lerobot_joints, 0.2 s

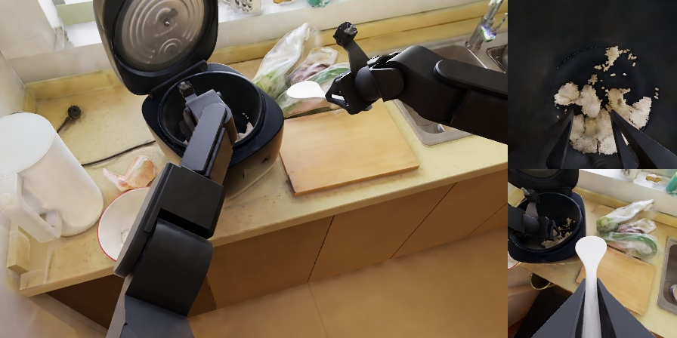R joints -82 50 85 -98 -87 -24 47, 557 -212 278, 59 29 -75, 41 -91 -3, 16. L joints 62 10 -40 31 40 43 -62, 662 29 105, 37 0 -93, 26 -96 10, 55. Camera 113 71 773, 54 -15 -83, -27 -96 0
{"right_j1.pos": -81.7, "right_j2.pos": 50.1, "right_j3.pos": 85.5, "right_j4.pos": -98.2, "right_j5.pos": -87.0, "right_j6.pos": -23.8, "right_j7.pos": 47.0, "right_grip.pos": 16, "left_j1.pos": 61.7, "left_j2.pos": 9.8, "left_j3.pos": -40.2, "left_j4.pos": 31.2, "left_j5.pos": 39.9, "left_j6.pos": 43.1, "left_j7.pos": -61.6, "left_grip.pos": 55}

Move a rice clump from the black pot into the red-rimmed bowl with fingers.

{"right_j1.pos": -81.7, "right_j2.pos": 50.1, "right_j3.pos": 85.5, "right_j4.pos": -98.2, "right_j5.pos": -87.0, "right_j6.pos": -23.8, "right_j7.pos": 47.0, "right_grip.pos": 0, "left_j1.pos": 63.8, "left_j2.pos": 11.1, "left_j3.pos": -39.9, "left_j4.pos": 25.3, "left_j5.pos": 40.8, "left_j6.pos": 40.6, "left_j7.pos": -61.8, "left_grip.pos": 54}
